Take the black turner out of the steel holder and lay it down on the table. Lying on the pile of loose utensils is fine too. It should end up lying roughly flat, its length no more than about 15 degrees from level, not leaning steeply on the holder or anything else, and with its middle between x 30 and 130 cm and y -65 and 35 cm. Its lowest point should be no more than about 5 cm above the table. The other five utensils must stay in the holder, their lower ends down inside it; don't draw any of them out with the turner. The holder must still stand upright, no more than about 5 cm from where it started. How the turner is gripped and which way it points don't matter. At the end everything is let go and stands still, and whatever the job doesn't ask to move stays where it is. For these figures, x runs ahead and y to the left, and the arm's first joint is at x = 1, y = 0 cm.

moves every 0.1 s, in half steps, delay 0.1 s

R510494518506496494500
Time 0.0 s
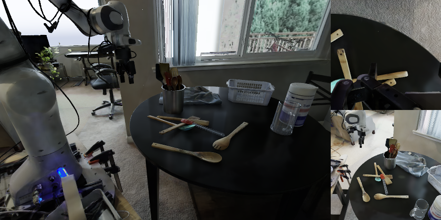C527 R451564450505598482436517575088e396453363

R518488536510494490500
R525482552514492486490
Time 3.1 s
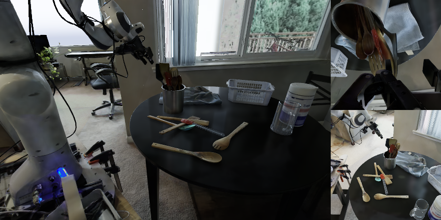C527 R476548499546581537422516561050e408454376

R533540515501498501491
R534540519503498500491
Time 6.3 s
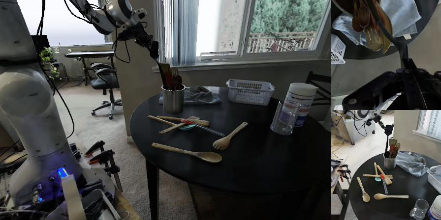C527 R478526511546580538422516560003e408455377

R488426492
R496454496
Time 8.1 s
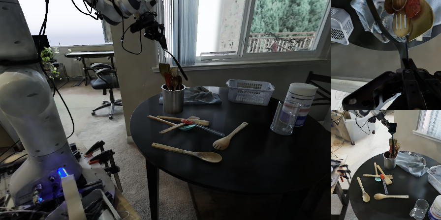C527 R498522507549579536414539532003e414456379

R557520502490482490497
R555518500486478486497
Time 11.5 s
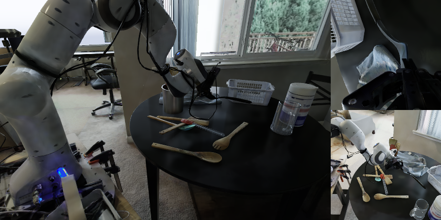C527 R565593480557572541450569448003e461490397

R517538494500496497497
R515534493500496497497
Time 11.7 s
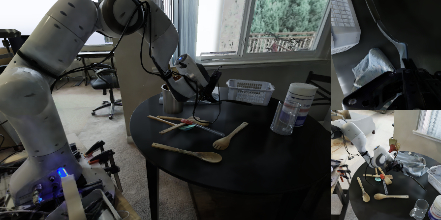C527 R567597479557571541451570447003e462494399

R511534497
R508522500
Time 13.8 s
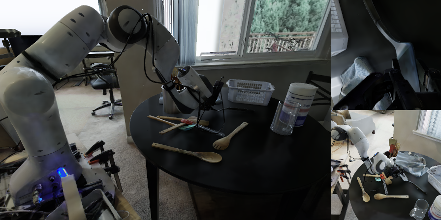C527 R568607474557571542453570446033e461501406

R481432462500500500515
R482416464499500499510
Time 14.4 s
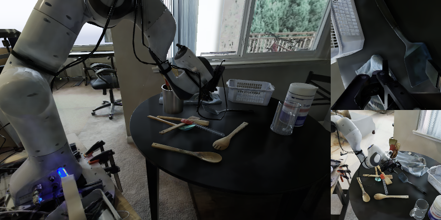C527 R565583465558570542453570446058e457482390

R490494499499498501529
R496500504499500501521
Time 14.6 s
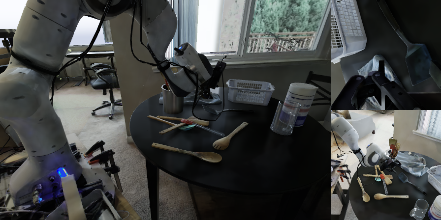C527 R564582465557571542453570446075e458480386

R497500503500500500512
hold
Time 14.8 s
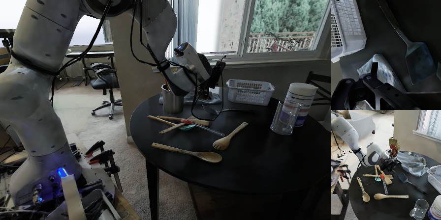C527 R564582465557571542453570446088e458480385

hold
hold
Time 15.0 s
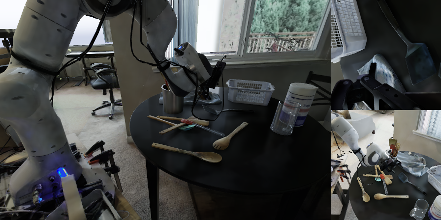C527 R564582465557571542453570446088e458480385

hold
hold
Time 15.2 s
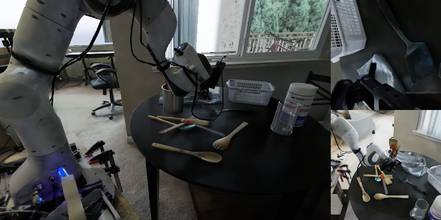C527 R564582465557571542453570446088e458480386

hold
hold
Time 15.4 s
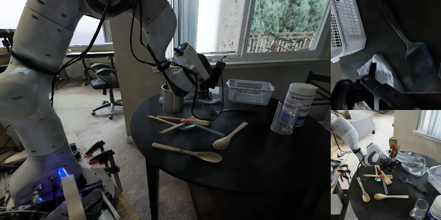C527 R564582465557571542453570446088e458480386

hold
hold
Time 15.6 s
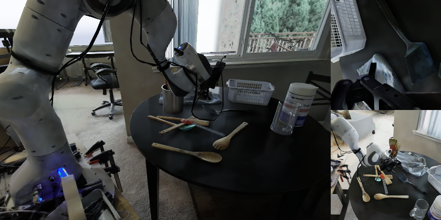C527 R564582465557571542453570446088e458480386

hold
hold
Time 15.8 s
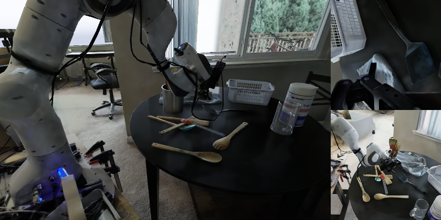C527 R564582465557571542453570446088e458480386

hold
hold
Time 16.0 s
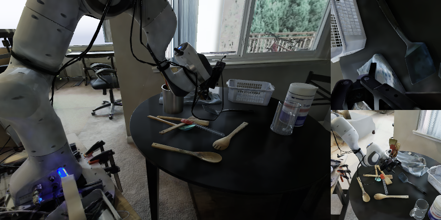C527 R564582465557571542453570446088e458480386

hold
hold
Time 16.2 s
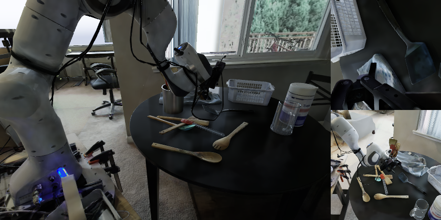C527 R564582465557571542453570446088e458480386

done
